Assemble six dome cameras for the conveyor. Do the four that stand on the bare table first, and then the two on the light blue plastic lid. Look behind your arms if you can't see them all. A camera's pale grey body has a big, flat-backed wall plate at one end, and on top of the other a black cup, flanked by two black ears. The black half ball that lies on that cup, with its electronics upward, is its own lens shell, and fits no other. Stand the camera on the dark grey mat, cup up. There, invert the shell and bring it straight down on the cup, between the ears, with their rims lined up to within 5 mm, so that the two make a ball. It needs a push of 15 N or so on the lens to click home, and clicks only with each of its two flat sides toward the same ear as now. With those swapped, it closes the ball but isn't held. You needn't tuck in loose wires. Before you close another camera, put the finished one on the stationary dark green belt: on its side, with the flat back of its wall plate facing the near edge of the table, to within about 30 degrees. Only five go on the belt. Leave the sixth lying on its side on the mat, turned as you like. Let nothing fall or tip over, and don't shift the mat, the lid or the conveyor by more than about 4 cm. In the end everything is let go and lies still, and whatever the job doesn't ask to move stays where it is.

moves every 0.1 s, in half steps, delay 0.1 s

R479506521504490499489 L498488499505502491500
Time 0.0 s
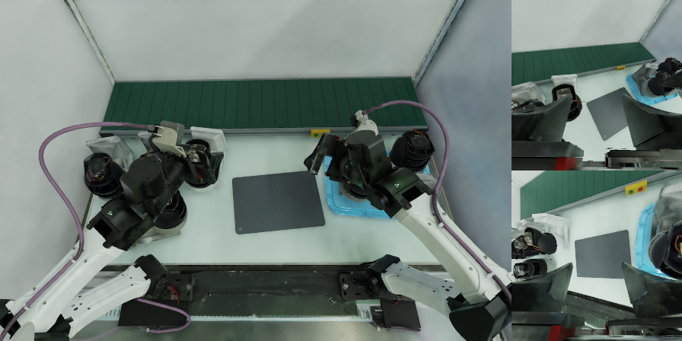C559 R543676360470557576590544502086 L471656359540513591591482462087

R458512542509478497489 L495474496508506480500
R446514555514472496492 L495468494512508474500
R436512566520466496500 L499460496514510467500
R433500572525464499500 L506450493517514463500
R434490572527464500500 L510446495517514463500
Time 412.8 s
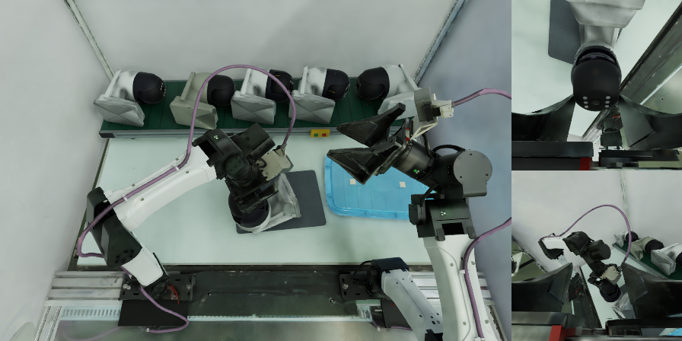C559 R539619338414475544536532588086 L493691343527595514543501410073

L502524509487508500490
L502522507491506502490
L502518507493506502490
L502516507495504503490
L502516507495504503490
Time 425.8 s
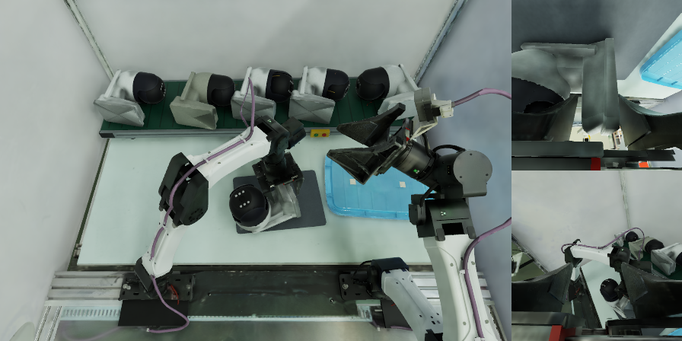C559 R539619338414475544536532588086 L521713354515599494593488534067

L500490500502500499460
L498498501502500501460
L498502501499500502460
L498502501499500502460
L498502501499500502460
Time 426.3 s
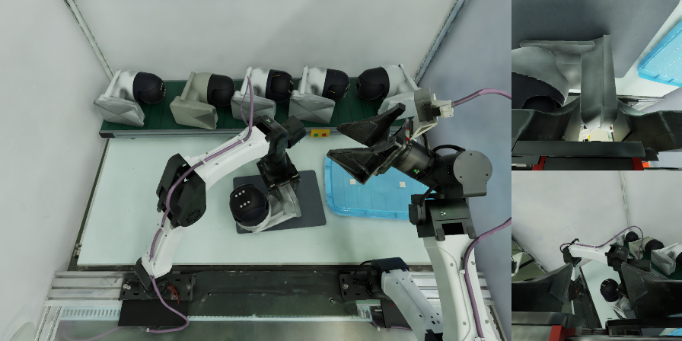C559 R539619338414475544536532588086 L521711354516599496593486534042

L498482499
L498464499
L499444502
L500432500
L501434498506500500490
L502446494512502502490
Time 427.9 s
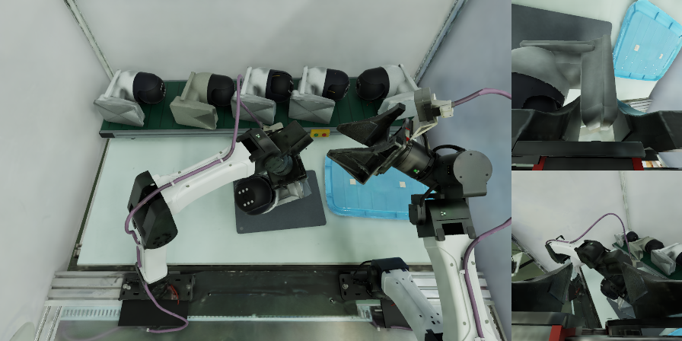C559 R539619338414475544536532588086 L526694356528587540591463517042

L516414574580510478490
L512408577582512479490
L508406578583514481490
L506404579585514482490
L507404579586512484490
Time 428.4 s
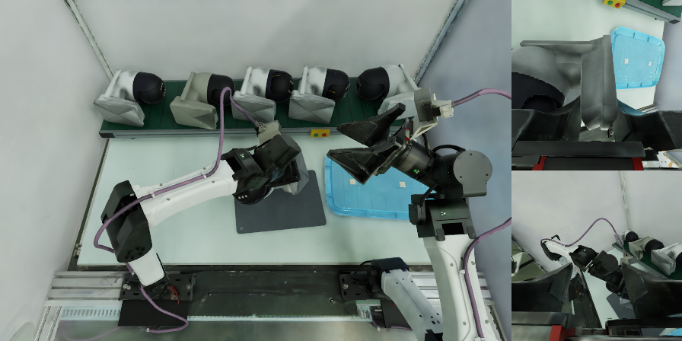C559 R539619338414475544536532588086 L523692362536570562590457496042

L506402579589510483490
L510410572588506487490
L511416562589504489490
L521436542583496496490
L530452517576492498490
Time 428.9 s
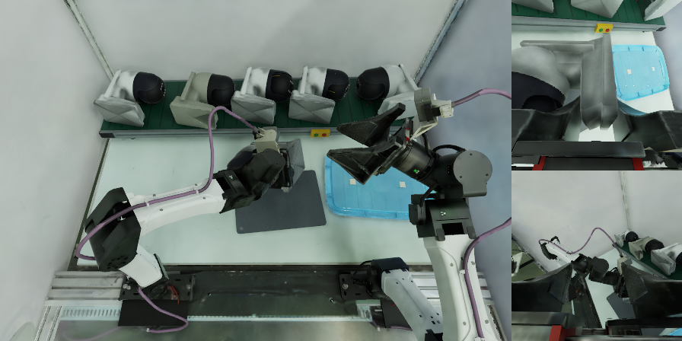C559 R539619338414475544536532588086 L520696367542549577590466473042

L538458505567488499490
L540474499559482499490
L533498502553476503490
L523512499548474506490
L516502503541476504490
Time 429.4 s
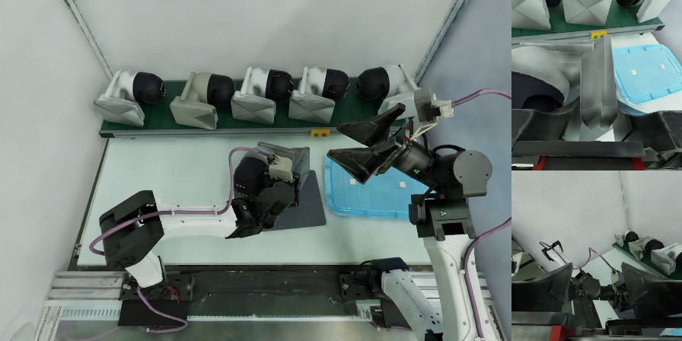C559 R539619338414475544536532588086 L526702361539531587592483464042

L511492505537476501490
L508480509534476498490
L506482508532476497490
L505490504527480500490
L503492503525482501490
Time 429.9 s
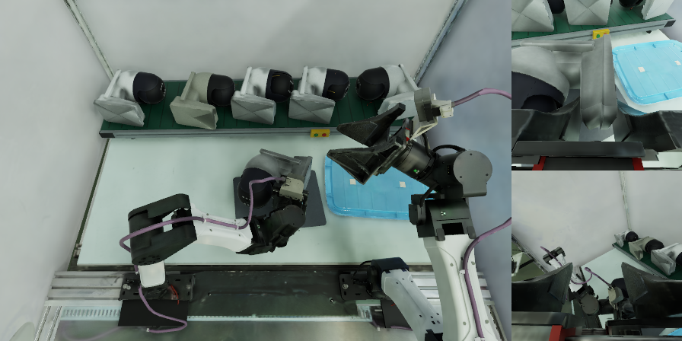C559 R539619338414475544536532588086 L529709358532521592595494468042

L500490506521484500490
L500488506519484499490
L498490506517484499490
L499492504516486501490
L501494502516486501490
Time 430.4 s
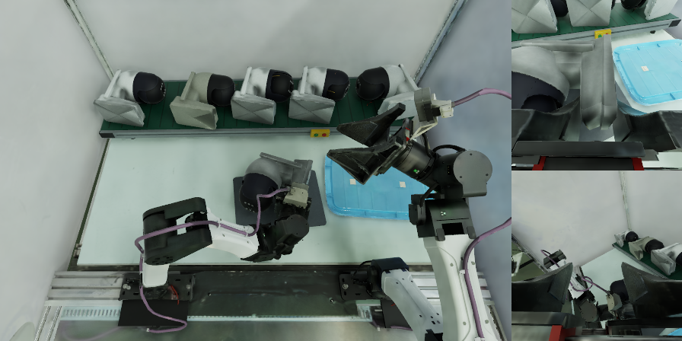C559 R539619338414475544536532588086 L530712356528516595596498472042

L501490504515488500490
L500486506513490500490
L499480510511490499490
L499478510511490497490
L499480510511490497490
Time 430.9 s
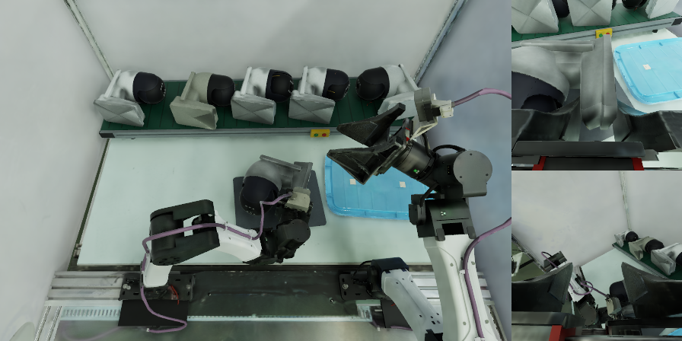C559 R539619338414475544536532588086 L530713356527514595596501473042

L501480511509492497490
L502482509509494498490
L505484506505496497490
L507484504504498495490
L508488502
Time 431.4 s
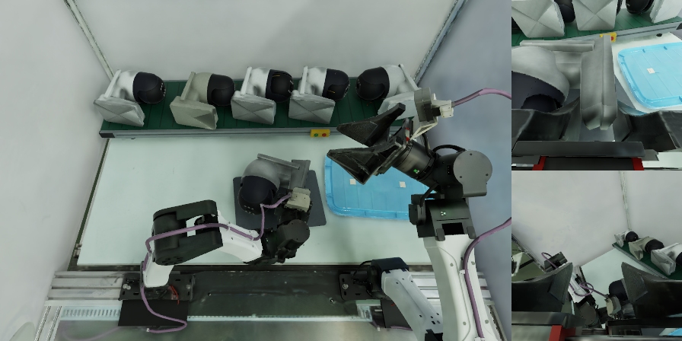C559 R539619338414475544536532588086 L529712357523511597597502477042

L508494500
L504500499
L502504499
L502504499
L502504499
L502504499
L502504499
L502504499
L502504499
L502504499
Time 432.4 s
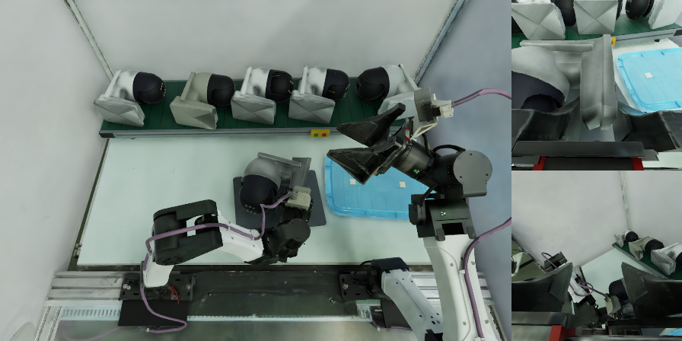C559 R539619338414475544536532588086 L529710357522509597597500478042

L502504499
hold
hold
hold
hold
